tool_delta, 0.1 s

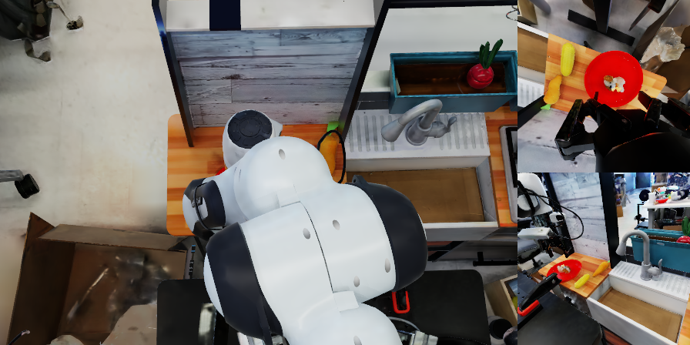R -20 1245 350, -3 100 1, -93 -2 -37, 88. Camera 1340, 0 96 29, 100 0 0

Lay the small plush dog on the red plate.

R506499493501501502501
